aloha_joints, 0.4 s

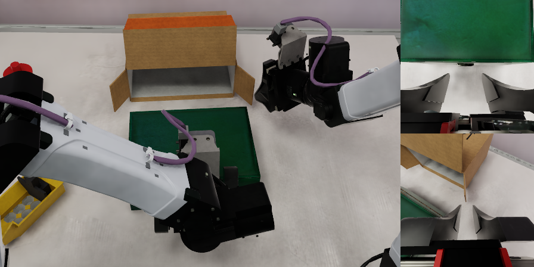R joints 14 103 48 29 -20 -9, 439 -137 79, 74 54 -40, 59 -81 0, 29. L joints -81 105 62 -39 -51 -79, 175 2 45, 78 7 -62, 9 -100 0, 81. Camera -246 -5 699, 67 0 -74, 1 -100 1
[-1.407, 1.833, 1.079, -0.675, -0.891, -1.387, 0.98, 0.246, 1.797, 0.837, 0.513, -0.344, -0.166, 0.36]

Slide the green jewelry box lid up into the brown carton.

[-1.408, 1.833, 1.079, -0.675, -0.891, -1.387, 0.99, 0.264, 1.856, 0.823, 0.566, -0.327, -0.159, 0.36]
